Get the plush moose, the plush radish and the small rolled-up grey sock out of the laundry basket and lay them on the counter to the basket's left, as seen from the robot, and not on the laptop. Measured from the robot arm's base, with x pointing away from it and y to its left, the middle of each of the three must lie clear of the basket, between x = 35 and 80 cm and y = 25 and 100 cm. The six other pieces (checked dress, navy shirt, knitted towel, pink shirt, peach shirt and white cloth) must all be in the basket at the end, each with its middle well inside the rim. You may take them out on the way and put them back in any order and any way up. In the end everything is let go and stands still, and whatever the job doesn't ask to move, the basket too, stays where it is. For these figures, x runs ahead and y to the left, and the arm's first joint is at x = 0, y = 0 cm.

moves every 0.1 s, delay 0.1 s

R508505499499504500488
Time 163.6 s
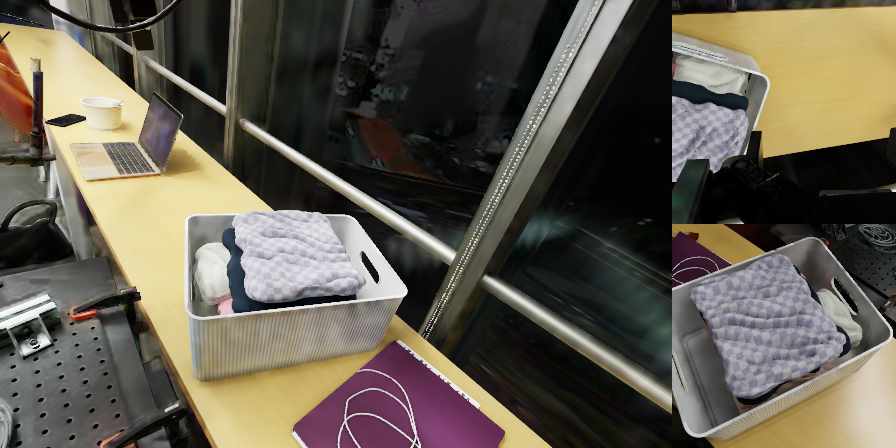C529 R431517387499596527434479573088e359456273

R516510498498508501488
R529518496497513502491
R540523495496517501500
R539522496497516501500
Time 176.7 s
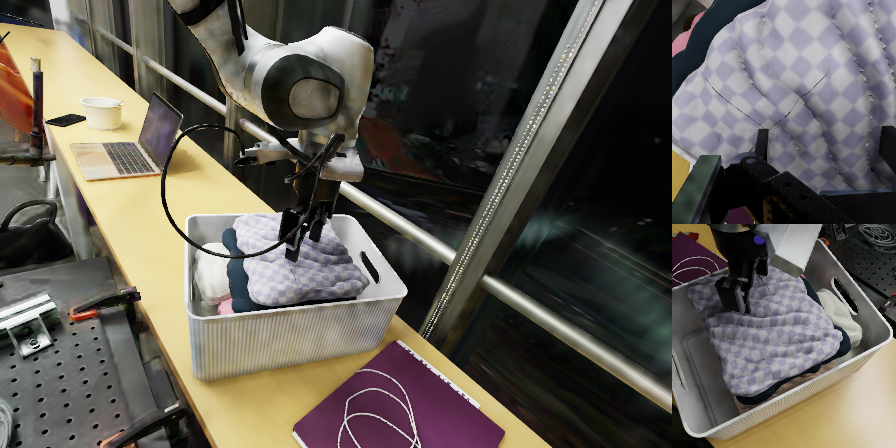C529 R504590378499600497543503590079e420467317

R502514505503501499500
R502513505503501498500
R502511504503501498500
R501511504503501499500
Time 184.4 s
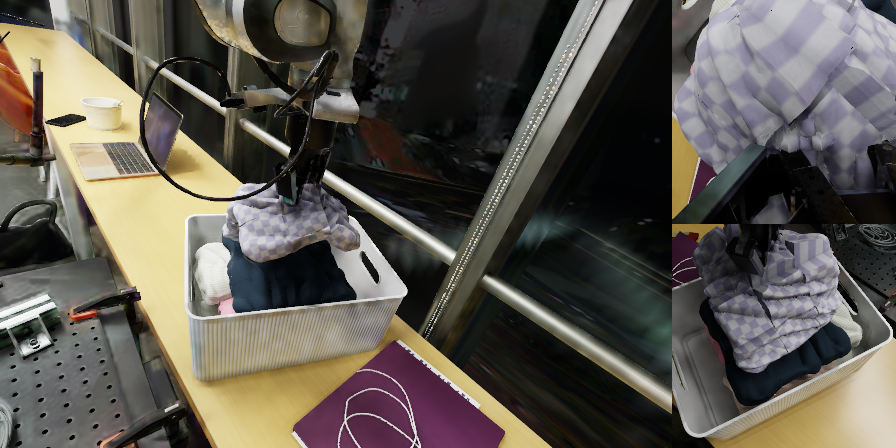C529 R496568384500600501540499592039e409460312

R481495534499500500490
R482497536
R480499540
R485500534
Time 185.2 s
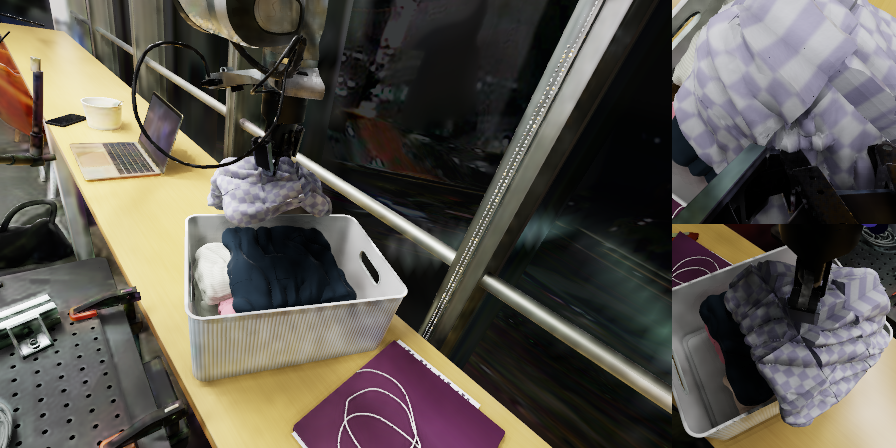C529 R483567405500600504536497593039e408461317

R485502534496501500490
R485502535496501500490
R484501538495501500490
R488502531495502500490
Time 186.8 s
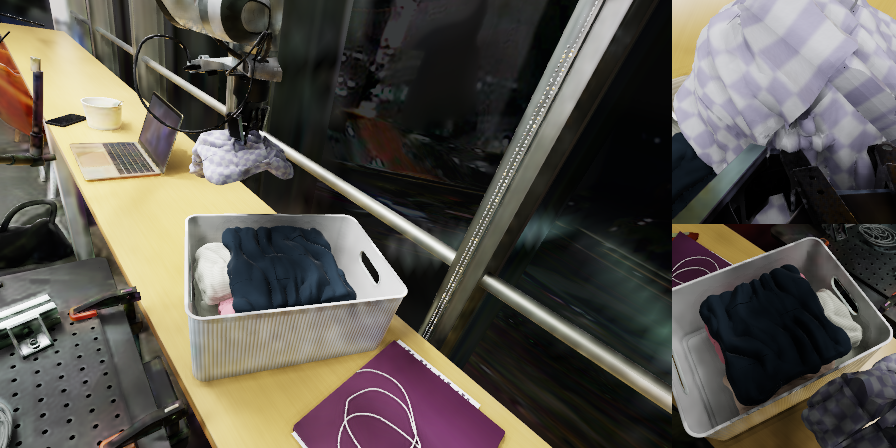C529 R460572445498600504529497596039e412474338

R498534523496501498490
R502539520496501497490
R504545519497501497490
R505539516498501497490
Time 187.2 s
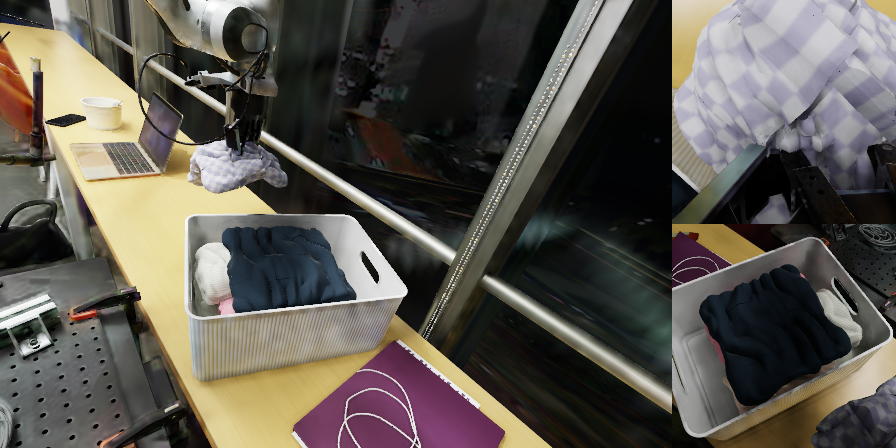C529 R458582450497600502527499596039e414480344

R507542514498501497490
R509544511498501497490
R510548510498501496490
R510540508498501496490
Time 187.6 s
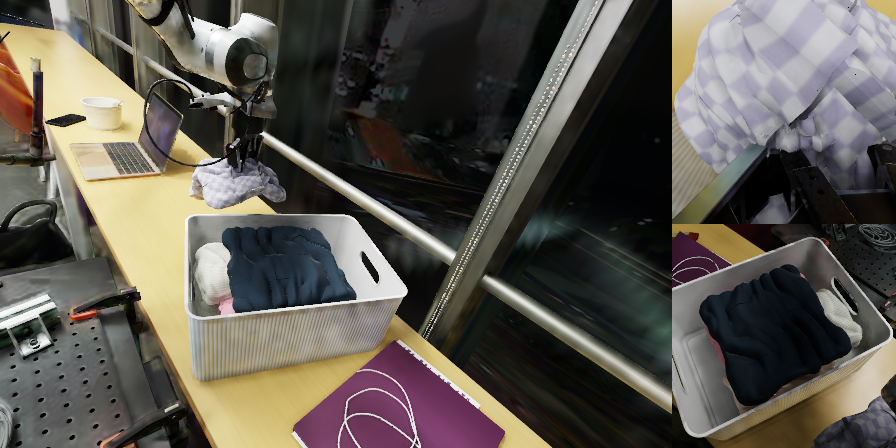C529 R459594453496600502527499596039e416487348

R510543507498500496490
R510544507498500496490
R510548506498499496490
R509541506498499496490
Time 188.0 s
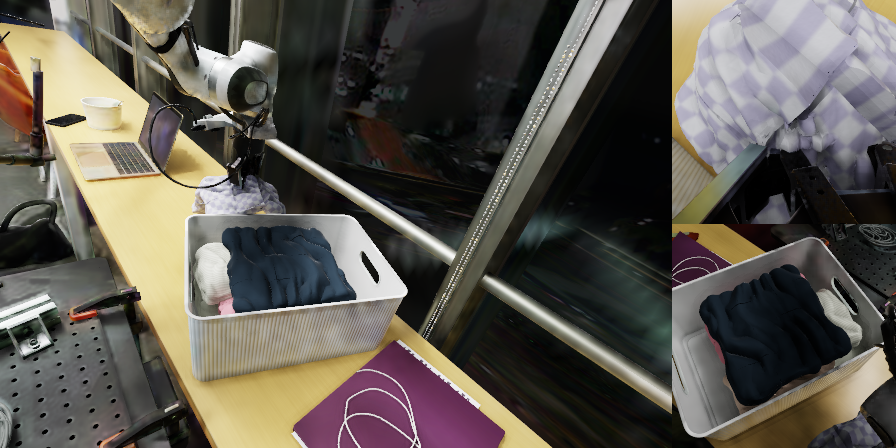C529 R460606453496600502527499596039e418492351

R511543502498499496490
R513543499498498496490
R513542496498498496490
R512535497498498496490
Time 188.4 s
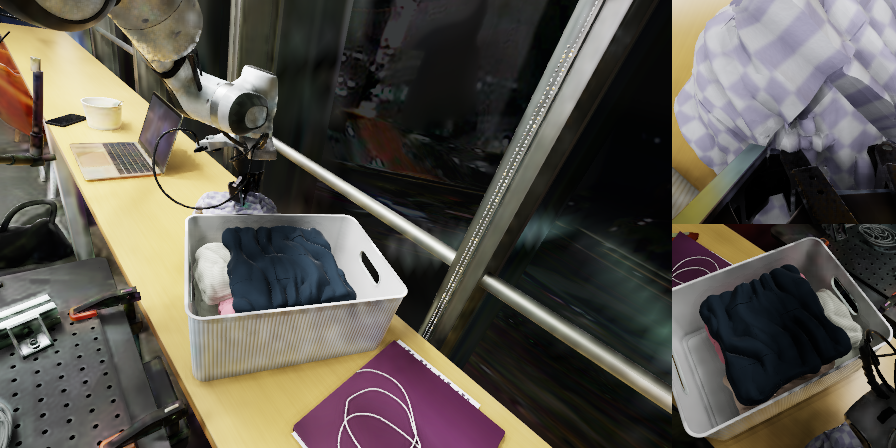C529 R462617452497600502527499596039e420498353

R510531497498499496490
R510526497498499497490
R510523497498499497490
R509520498498499497490
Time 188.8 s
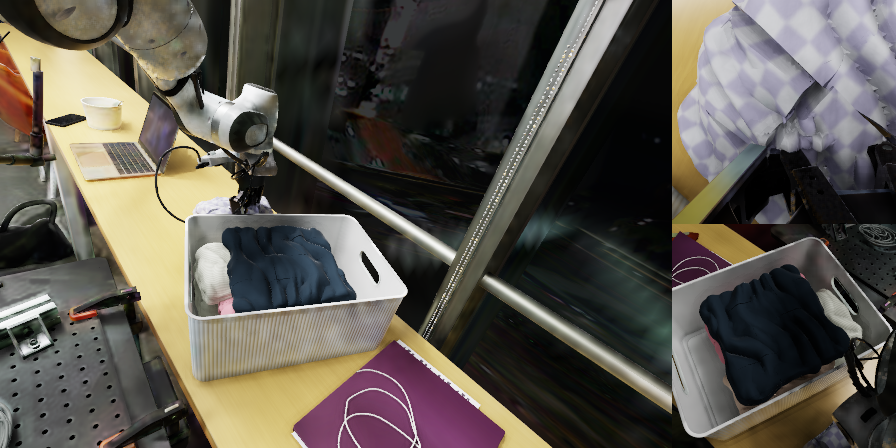C529 R463624451497600502527499596039e421501354

R508519498498499497490
R508518498498499497490
R508517498498499497490
R508517498498499497490
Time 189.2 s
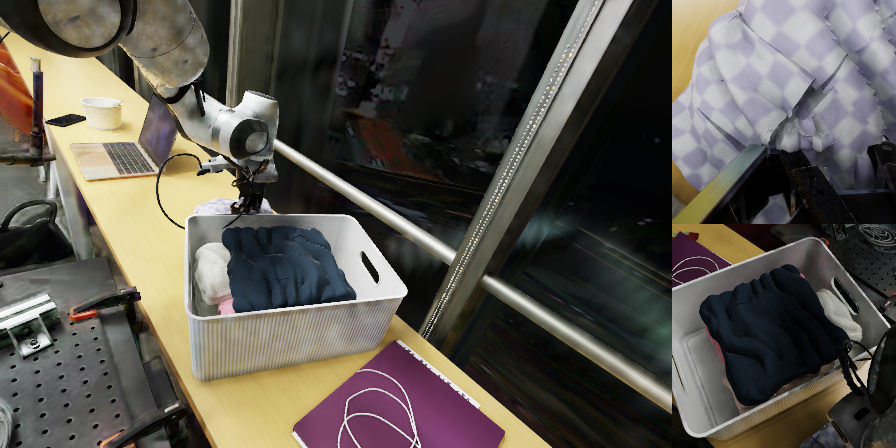C529 R464627450497600501527499596039e422503354

R508517498498499497490
R507516498498499497490
R507514499498498497490
R506511500498498497490
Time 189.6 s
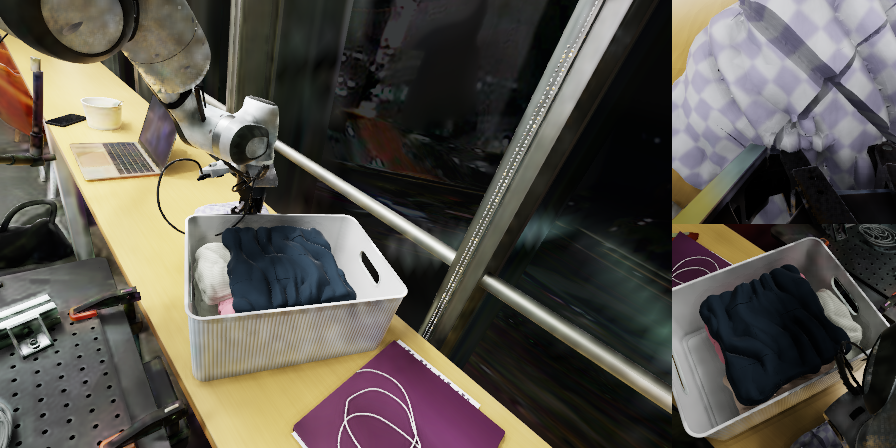C529 R465629449497600501527499596039e422504355

R506509500498499497490
R506508500499499497490
R506508500499499497490
R505508500498499497490
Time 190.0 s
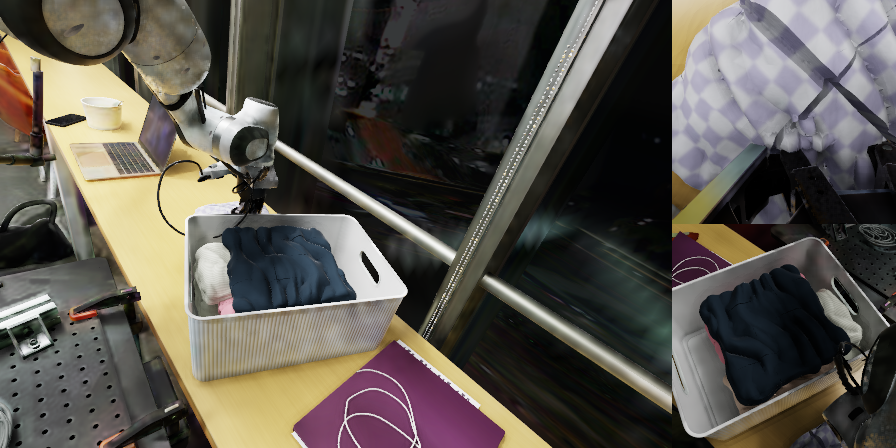C529 R465630449498600502527499596039e422505355

R504508500498499498490
R503506501
R501503501
hold
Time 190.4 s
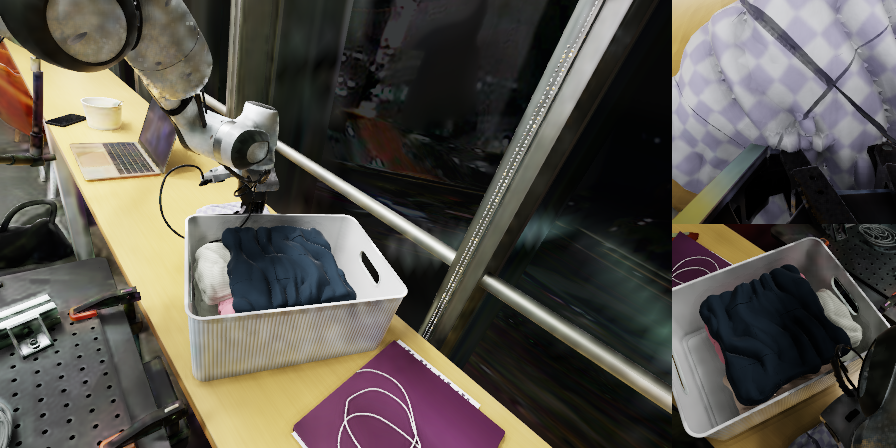C529 R467632449499600501525500597039e422506356

R499498500
R499497500
R499498498
R499499497
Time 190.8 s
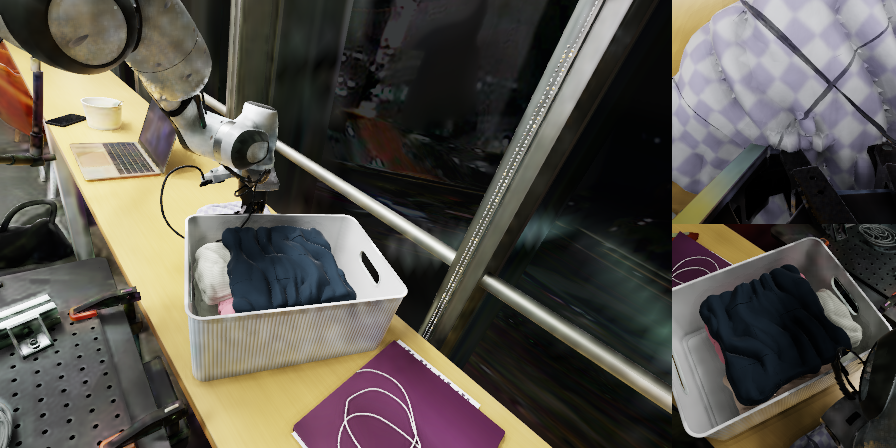C529 R467632450500600501525499597039e422507356

R499499497
R499499497
R499499498
R499499498
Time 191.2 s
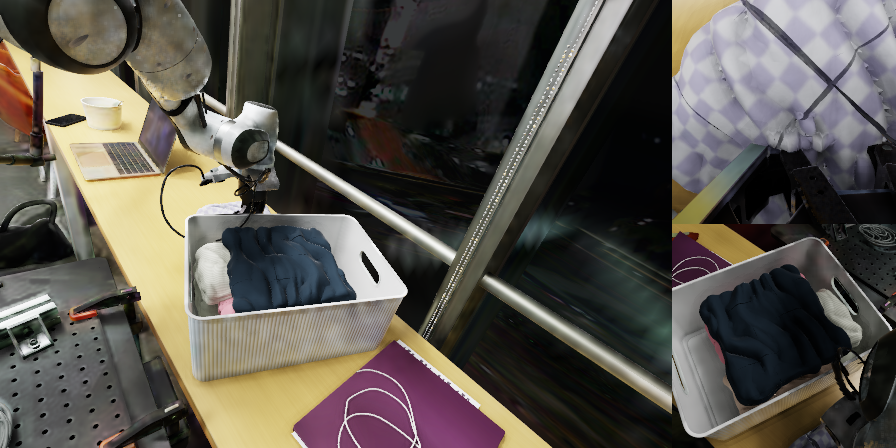C529 R467632449500600500525500597039e422507356

hold
hold
hold
R499498499500500500534
R499498499500500500534
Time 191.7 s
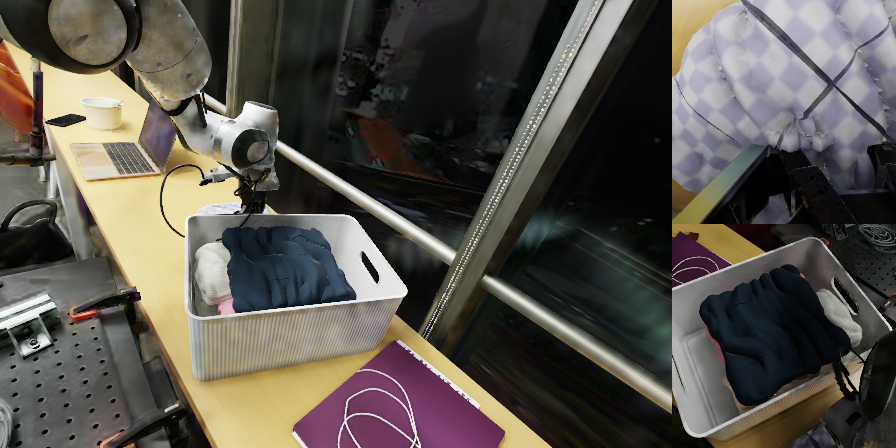C529 R467632449500600500526500597039e422507356

R499497499500500500534
R499497499500500500525
R499489499500500500516
R499482499500500500506
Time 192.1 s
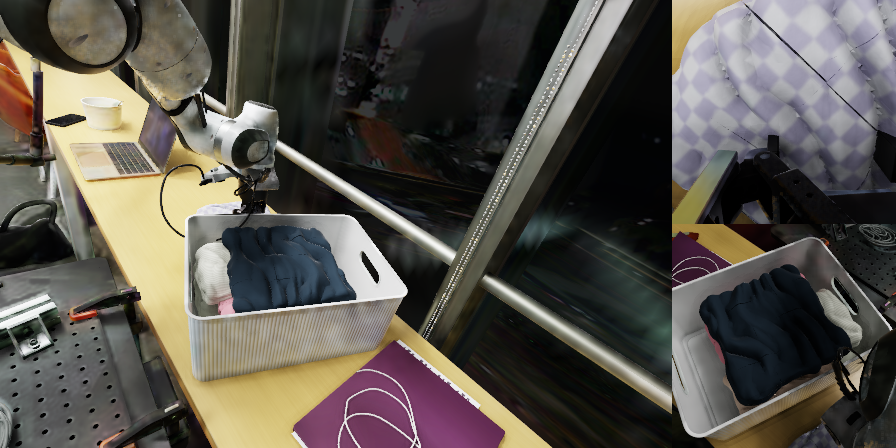C529 R467632449500600500526500597073e422506356

R499466499
R498453498
R496438497
R494428496500501501500
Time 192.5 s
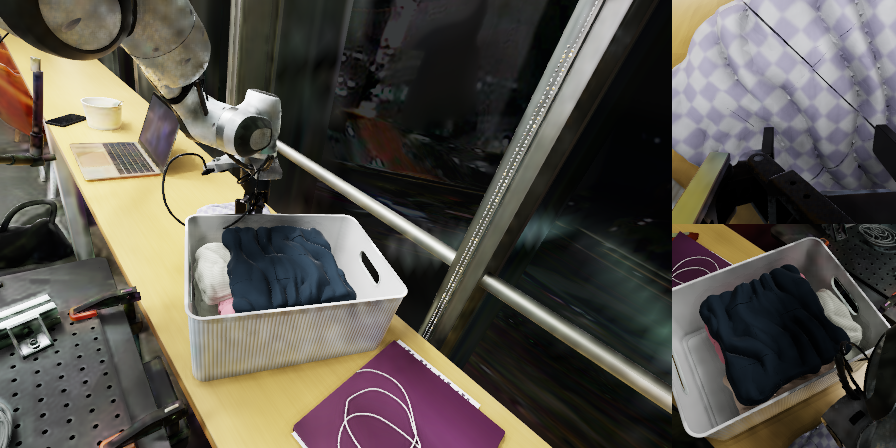C529 R469621450501600500526500597072e420501354

R492423493500502502500
R491423491500503502500
R496429478501504502500
R502437467501504502500
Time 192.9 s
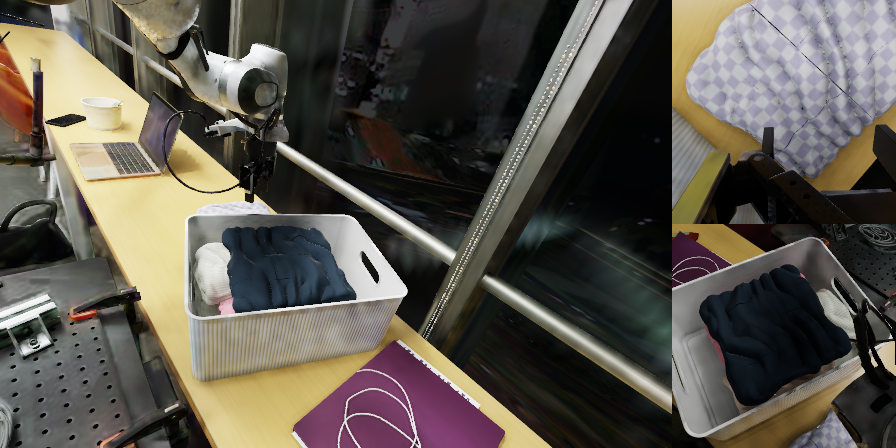C529 R469597450502600499528500596072e418490349

R508455456501504502500
R513471450500503502500
R514482448500502502500
R507492461
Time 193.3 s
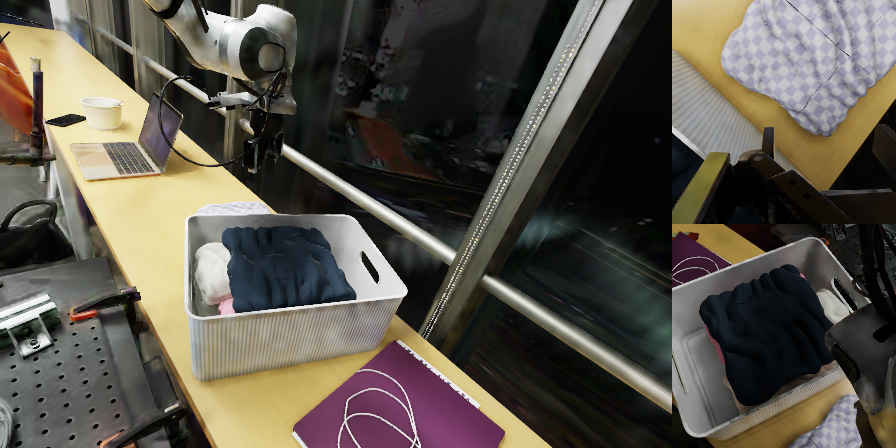C529 R474584438502600499534501594072e416480341

R506494463501499503500
R507494463502499502500
R511492459503499502500
R509493469503498501500
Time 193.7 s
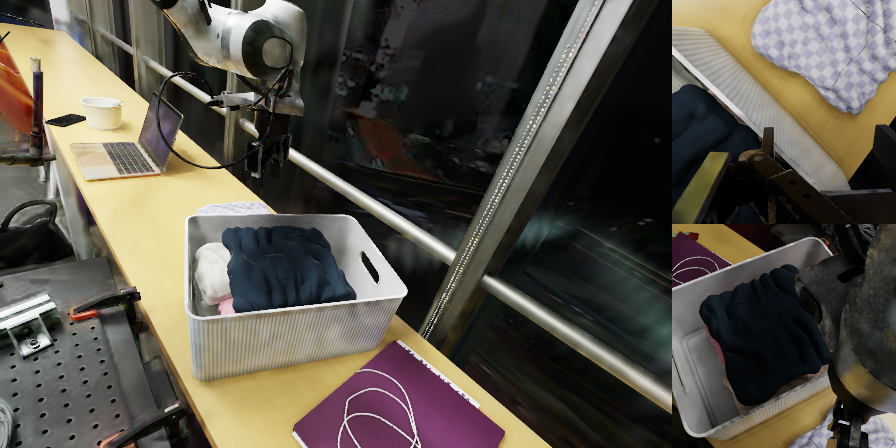C529 R478582427500600497536503593072e415474335

R511492468504498501500
R511492467504498501500
R514491463504499500500
R510493472504498500500
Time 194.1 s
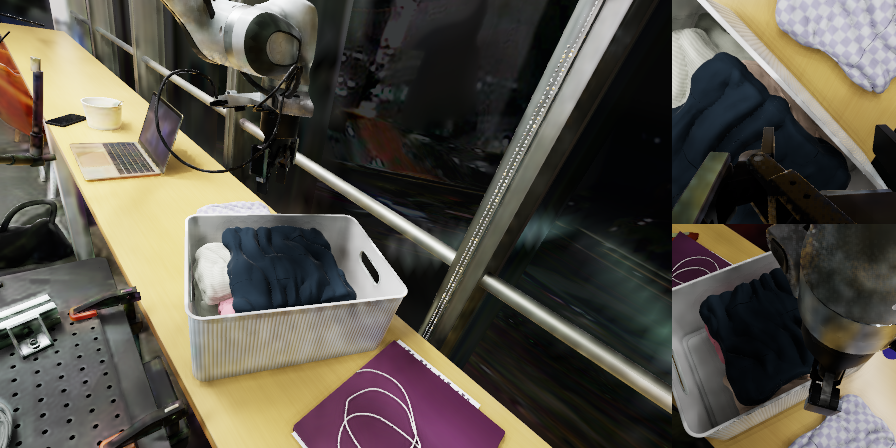C529 R483579417500600496537504593072e414470330

R511492470505498500500
R511492469505498500500
R515491463505499500500
R511493472504499500500
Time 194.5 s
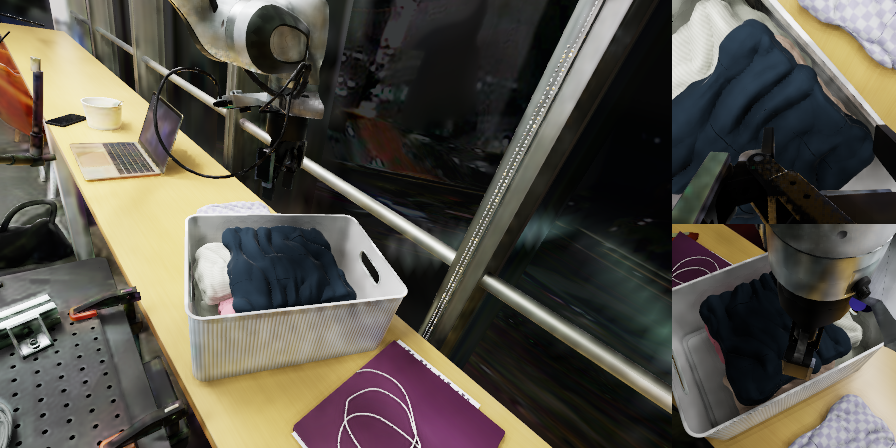C529 R487577406500600496539504592072e413467325

R512493471504499500500
R512493470504498500500
R515492465504498500500
R511493473504498500500
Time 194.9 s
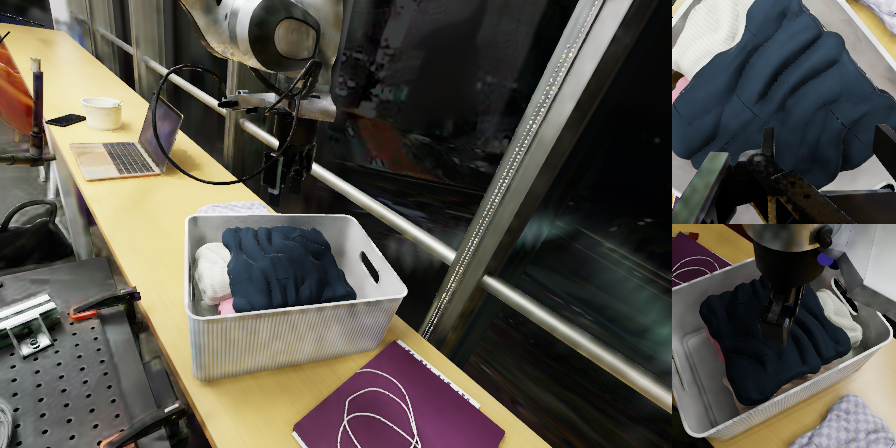C529 R492574396499600496540504591072e412464321

R511493473504498500500
R509493476504498500500
R509494477504498500500
R508495479504498499500
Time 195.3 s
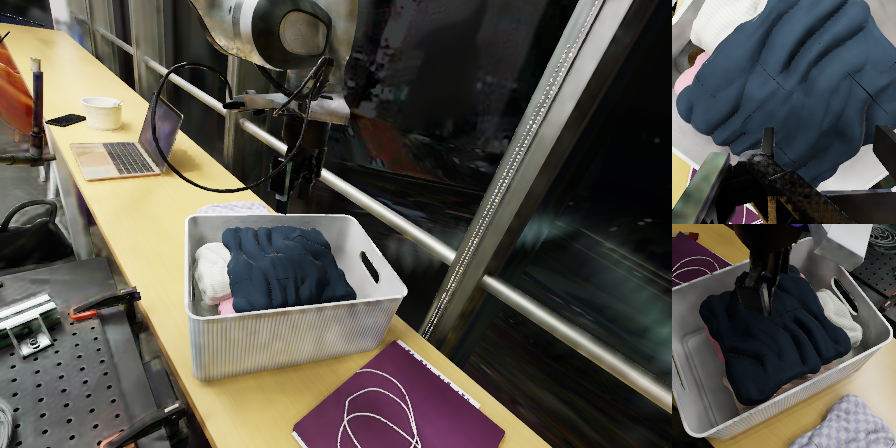C529 R496572388499600497542503591072e411462317

R507496482504498499500
R503497490504497500500
R503498493504497500500
R503498494504497500500
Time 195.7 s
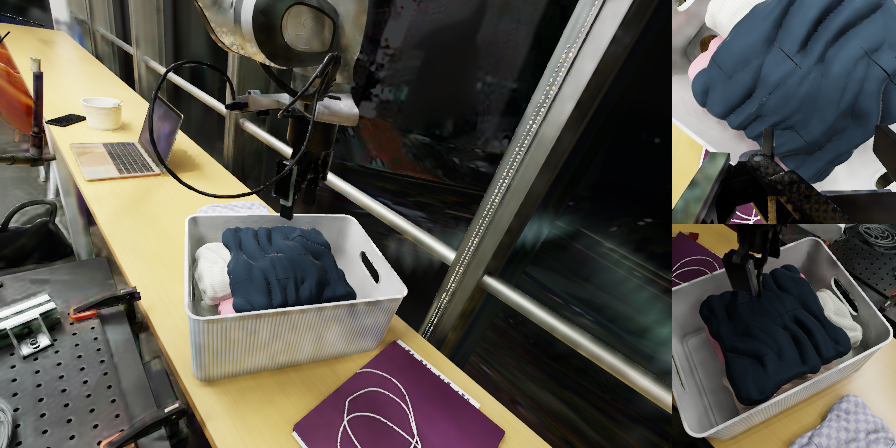C529 R498571382499600497542503591072e411461315

R503499494504497499500
R503498493504498499500
R503498493504498499500
R504498493504497499500
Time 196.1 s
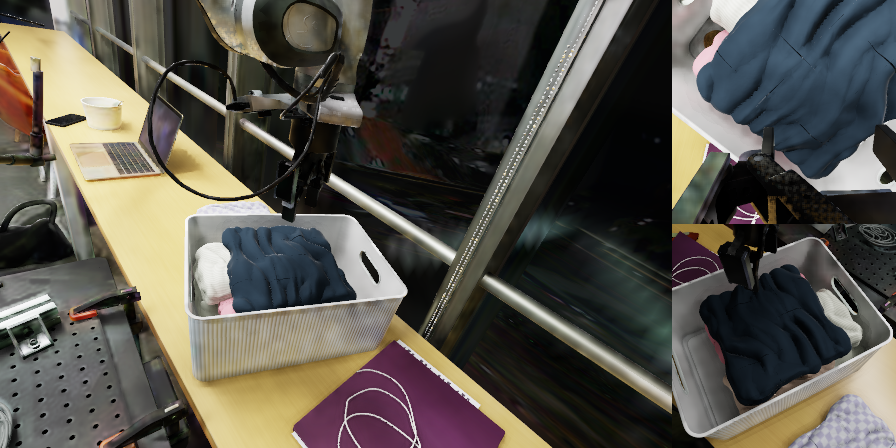C529 R499570380499600497543503590072e410461314

R503499495504497499500
R502500498504497499500
R501500501503497500500
R500500502504497499500
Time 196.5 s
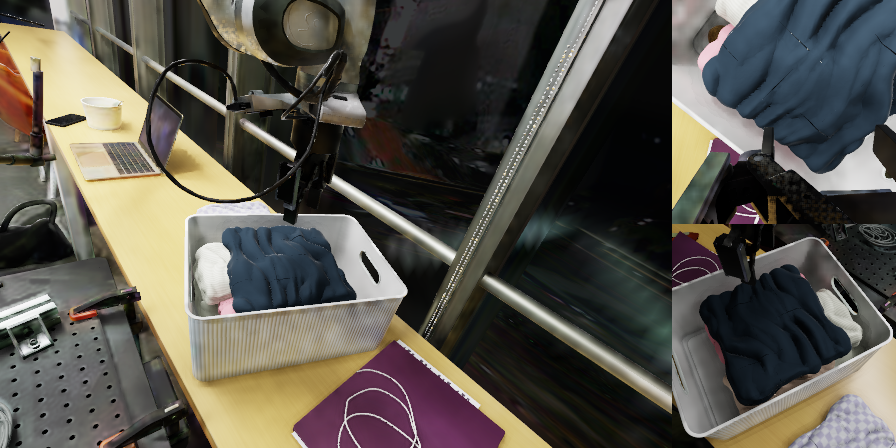C529 R500570378499600497543503590072e410460313

R500500503504497499500
R501500502503498499500
hold
hold
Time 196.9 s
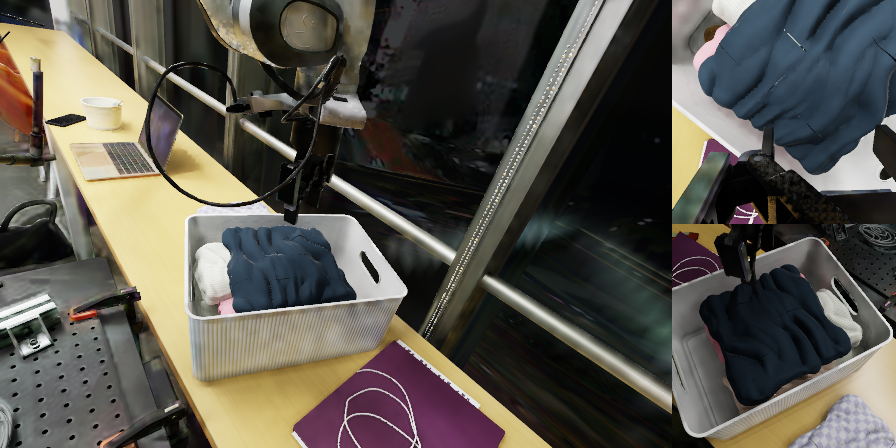C529 R500570378500600500541501591072e410460313

hold
hold
hold
hold
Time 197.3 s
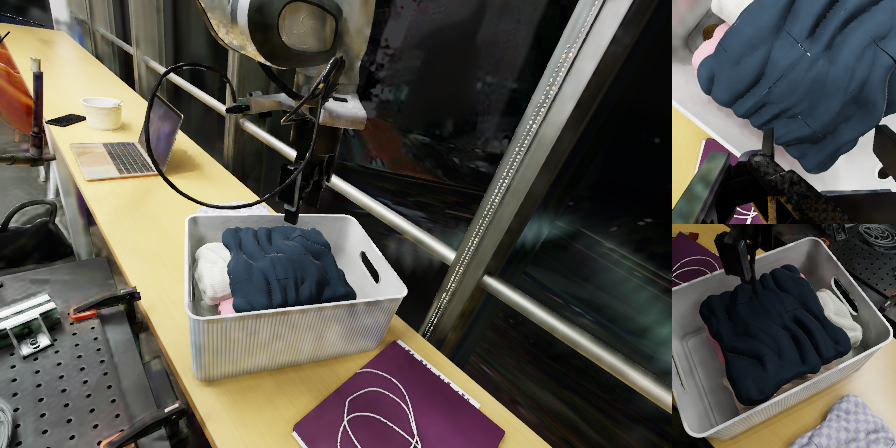C529 R500570379500600500541500591072e409460312

hold
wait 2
R500512500500500500507
R500523501500501500507
R500537501500502500505
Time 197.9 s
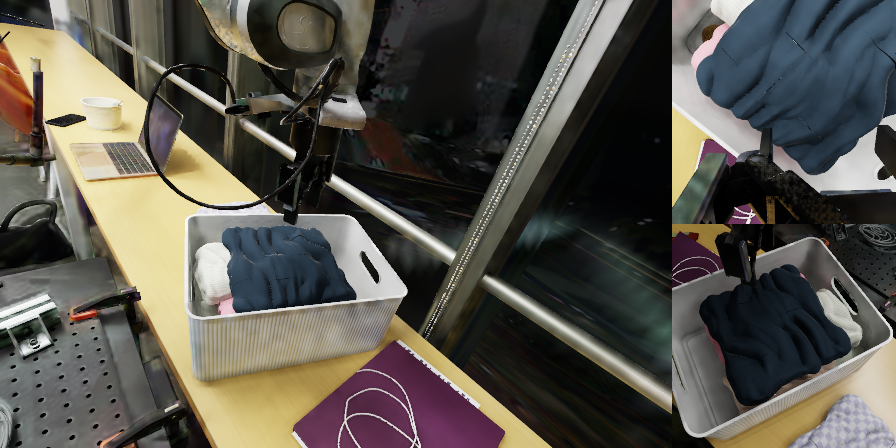C529 R500571378500600500541499591080e410460313

R501547502
R502551503499503501500
R503553504499503501500
R504551504499503500500
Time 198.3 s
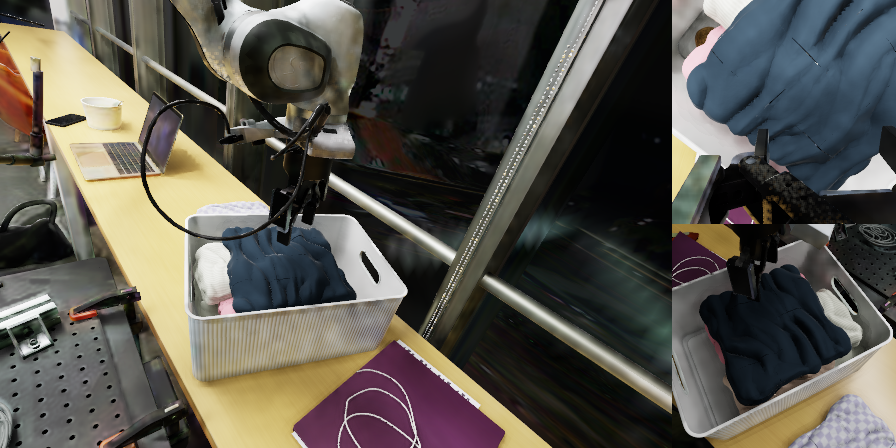C529 R499584378500600501541500591080e413462315

R504546504499503500500
R504540504499503500500
R504533504499503500500
R504524504
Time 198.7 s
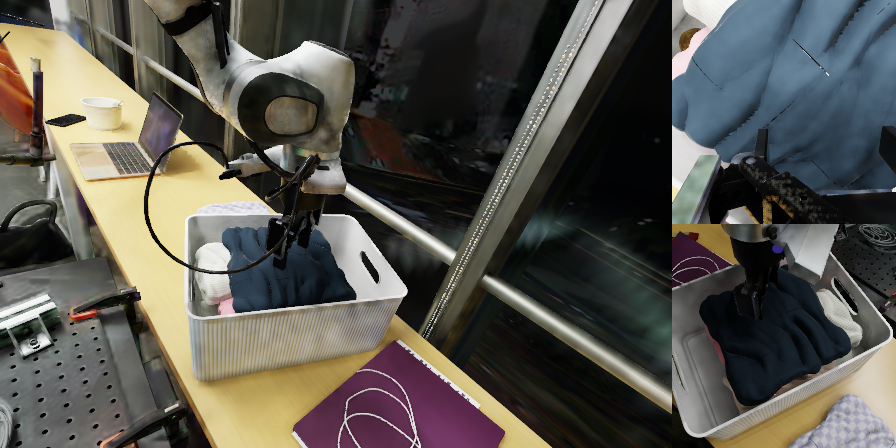C529 R499595378500600500542500591080e418466318

R504520503
R503517503
R503516503
R503514503
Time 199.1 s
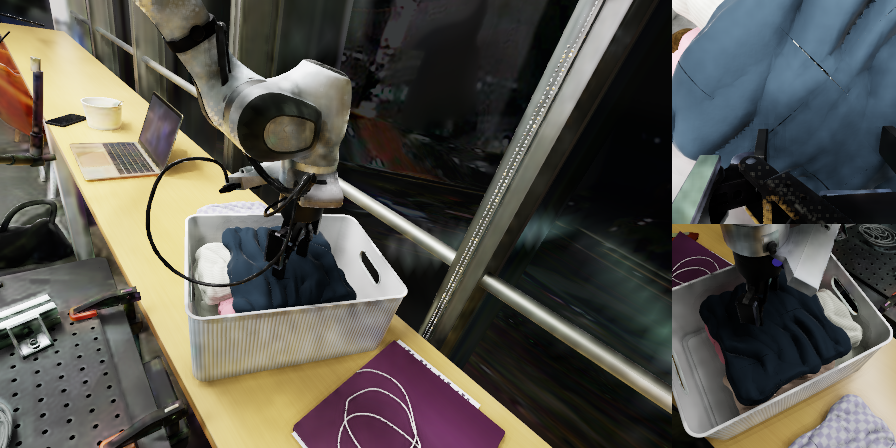C529 R499600379500600500542500591080e420468320

R503514503
R503515503
R503515503
R503516503
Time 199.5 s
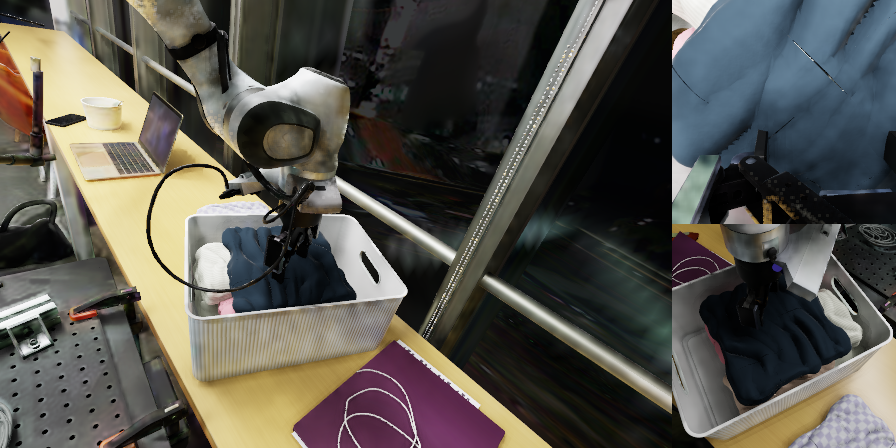C529 R499602379500600500542500591080e421469321

R503514502
R503511502
R503508502
R503506503
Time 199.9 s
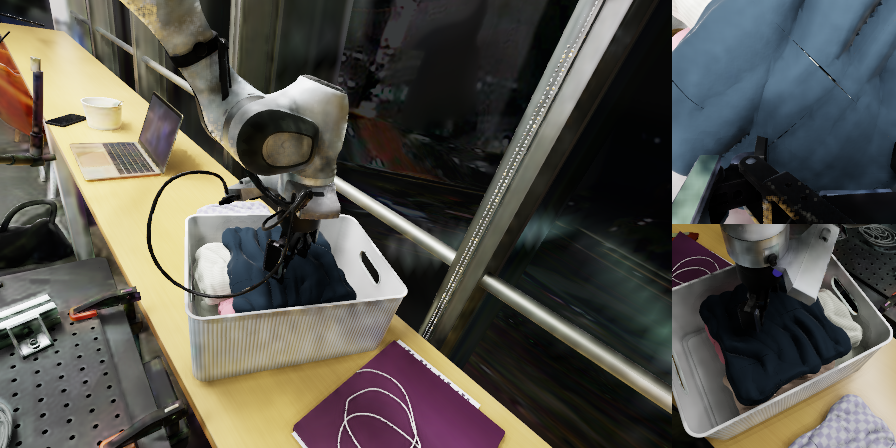C529 R499604379500600500542500591080e422470321

R503506503
R503505503
R503504503
R503502503
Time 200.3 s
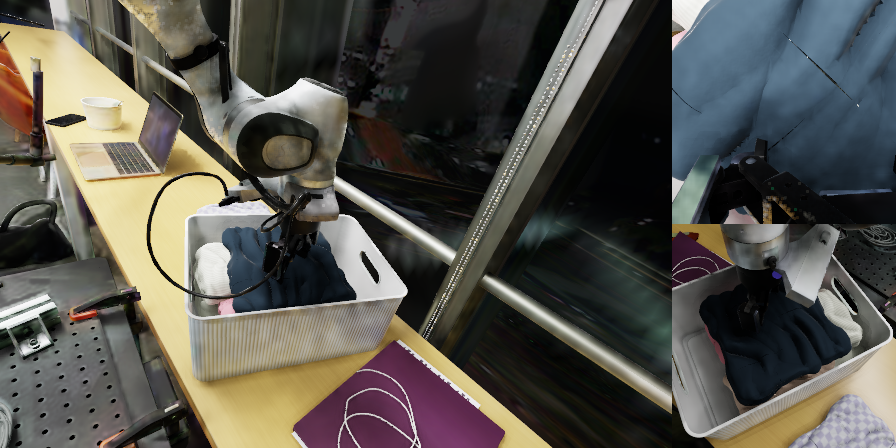C529 R499605379499600500544500590080e422470322

R503501502
R502500501
hold
hold
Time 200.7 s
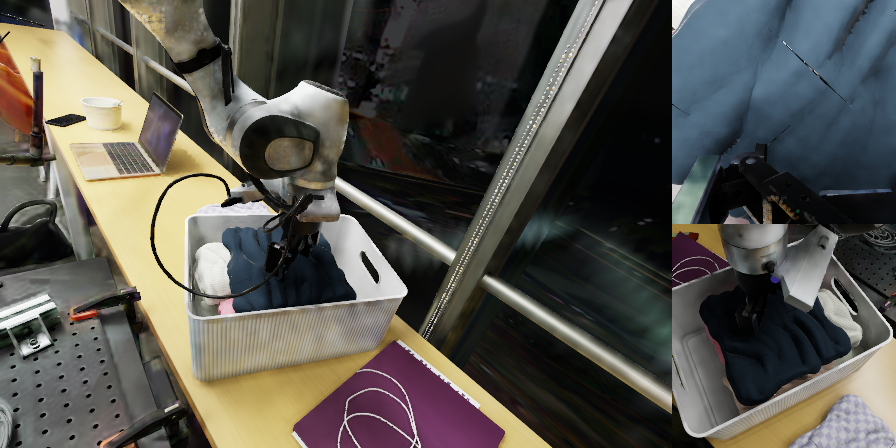C529 R500606380500600500544500590080e423471322

R499499498
R499499498
R499499498
R499499498
R499499499
R499499499
R499499499
R499499499500500500460
R499499499500500500460
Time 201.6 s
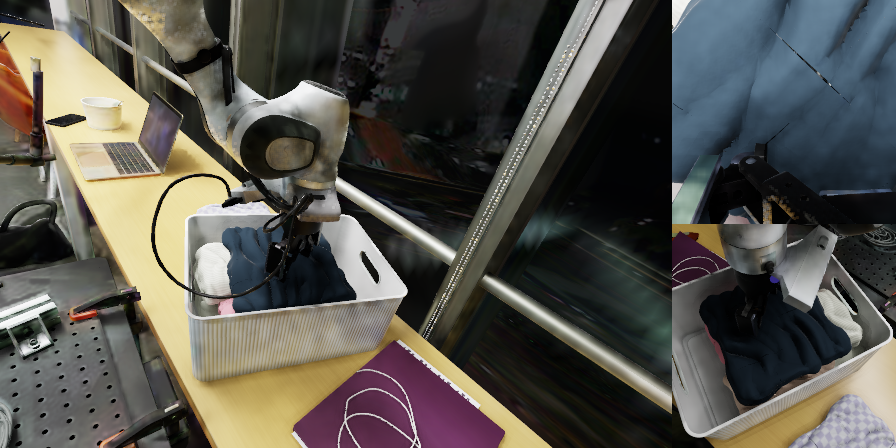C529 R500606380500600500544500590076e423471323

R499499499500500500460
R499499499500500500460
R499499499500500500460
R498499499500500500460
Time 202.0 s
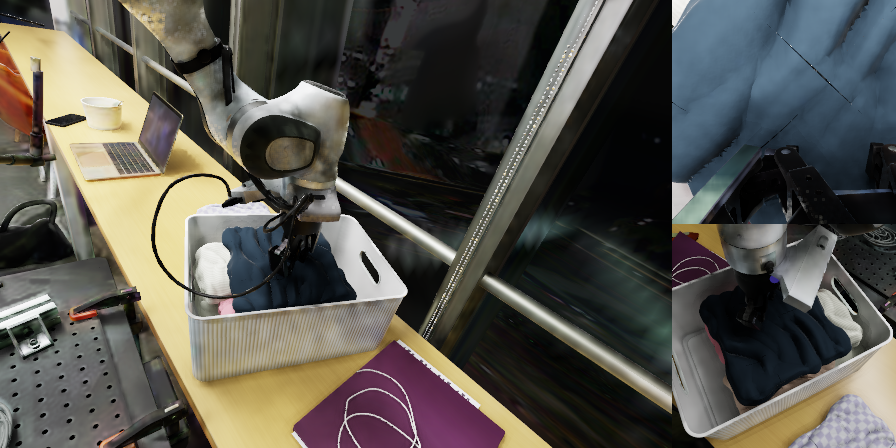C529 R500606379500600500544500590043e423471323

R498499499500500500460
R498499499500500500460
R498499499500500500460
R498499499
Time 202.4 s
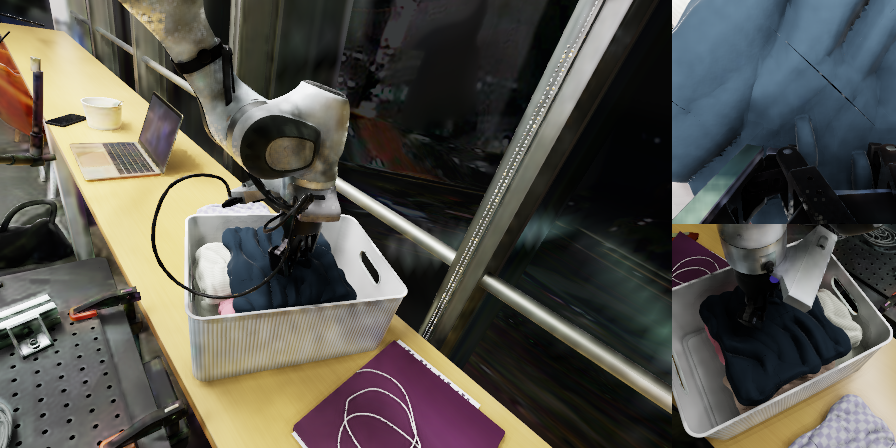C529 R500606379500600500544500590043e422471323

R498499499
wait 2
R499490499
R499480500
R499470500
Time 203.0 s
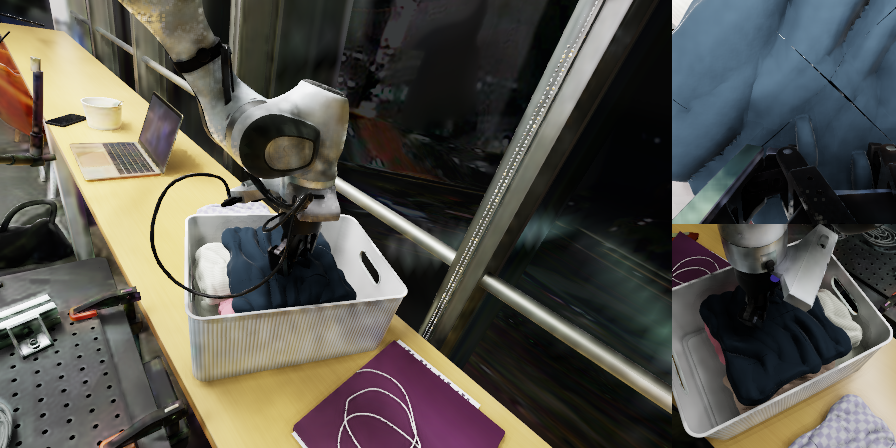C529 R500604379500600500544500590043e421470322

R499463499
R497449498
R496438497500499500490
R493427495500498500490
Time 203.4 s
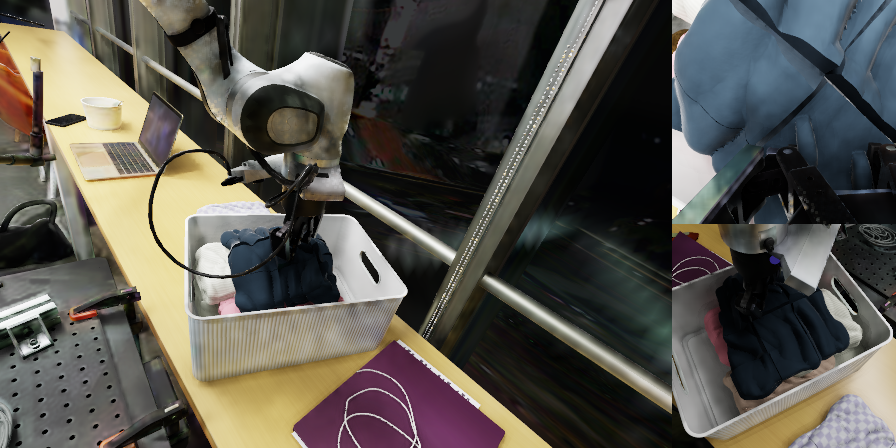C529 R499592379500600500544500590043e416465318

R490419494
R492440496
R495464498
R498487499
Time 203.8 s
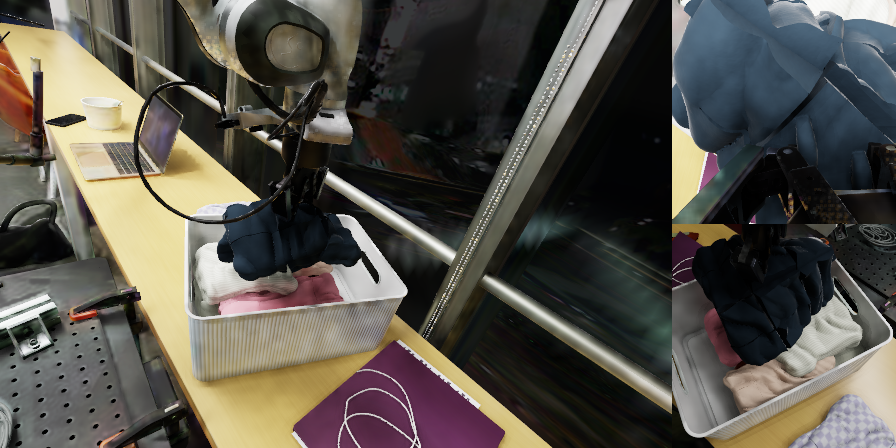C529 R497572378501600500543499590043e409460312

hold
R502505501
R504503503
R505501504
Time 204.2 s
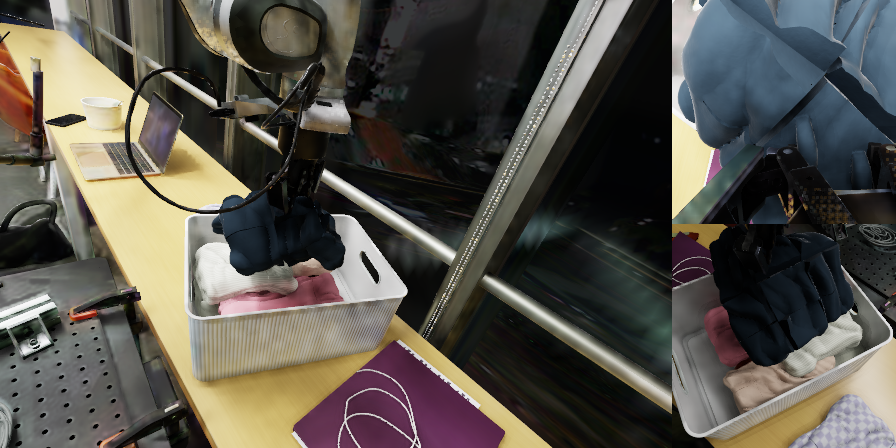C529 R496572377500600500543500590043e407459311

R505500504
R506499504
R505498503
R504499502
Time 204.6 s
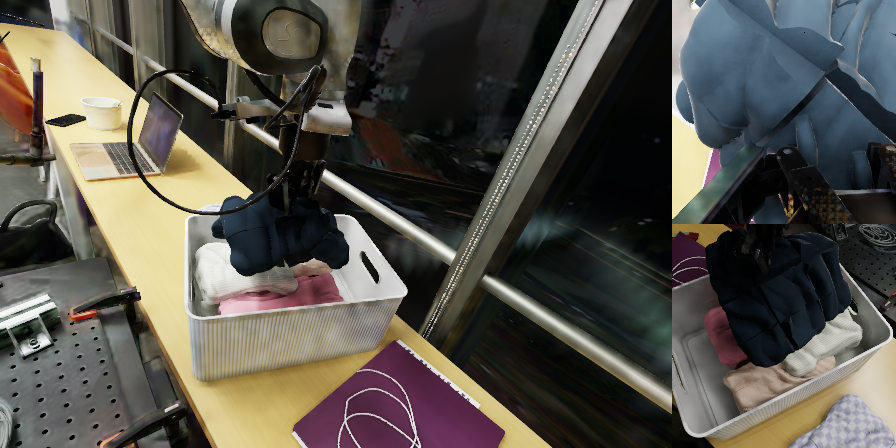C529 R496572377500600500543500591042e408459312

R502500501
hold
hold
hold
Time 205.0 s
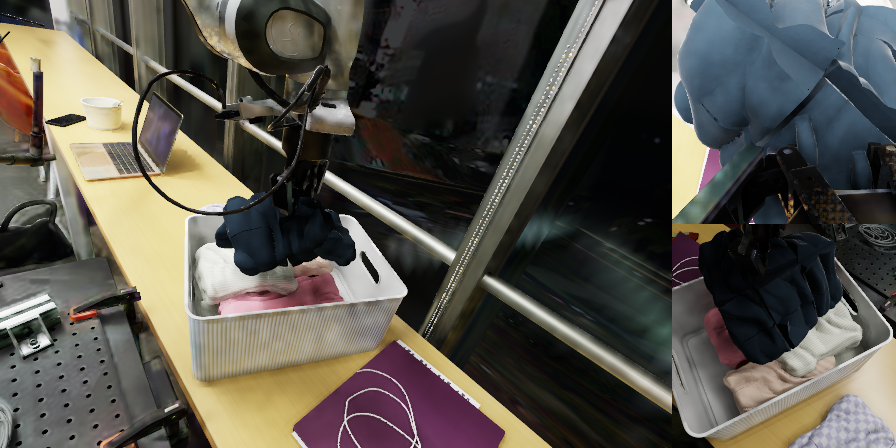C529 R497572378500600500542500591042e408459312

R490482512500498501490
R482464524500497501490
R476464535500497501490
R472471541
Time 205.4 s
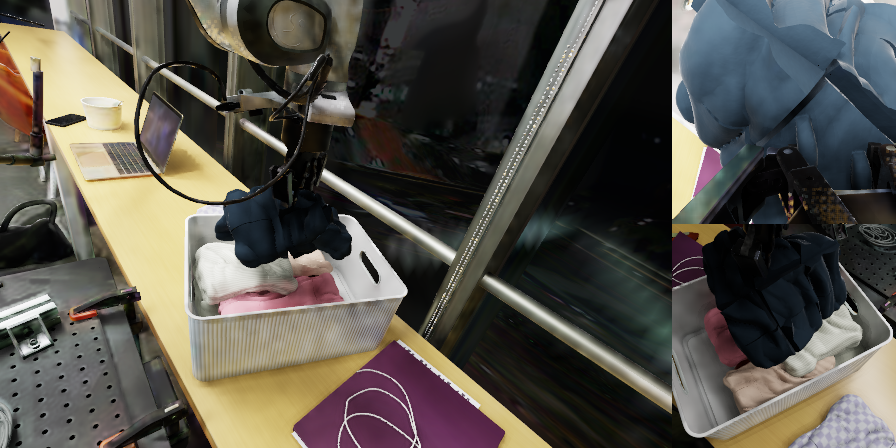C529 R495567383500600500539500592042e407459313

R471482542500500500490
R477491531
R480496531499501501490
R482499532
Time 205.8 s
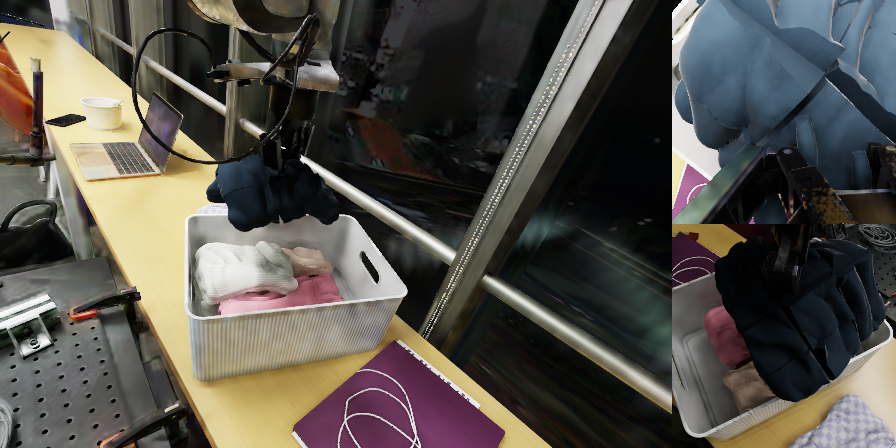C529 R488562396501600501536499593042e405459315

R482500538
R485501533499502501490
R485501535
R484501536499501500490
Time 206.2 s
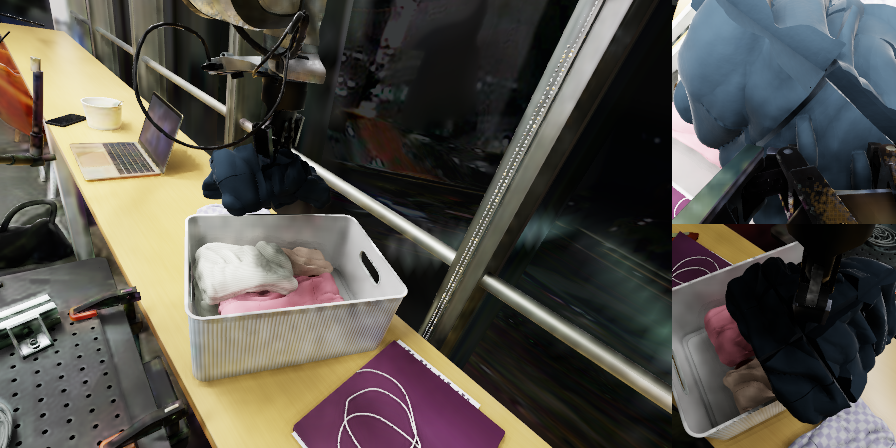C529 R483562406500600501535499594042e406461319

R483500540
R485500533
R485500534
R485500536498502500490
